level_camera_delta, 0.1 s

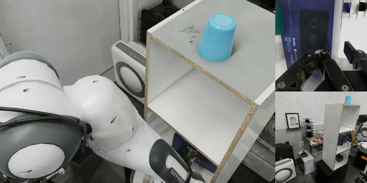R 194 855 437, 54 33 77, 19 -94 28, 34. Camera 745, 0 78 62, 100 0 0

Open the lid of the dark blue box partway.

R498497501501500500501
